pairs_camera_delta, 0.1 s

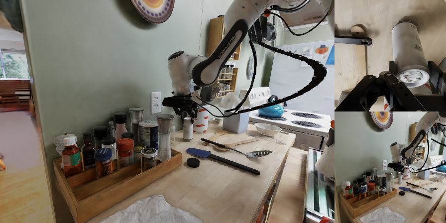R 109 48 797, 21 82 53, -84 -12 53, 51. Camera 331, 4 -97 -22

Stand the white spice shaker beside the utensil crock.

position x=-5 y=+9 z=+8 rotation rx=+1.0 ry=+0.3 rz=+0.9 grip=-40
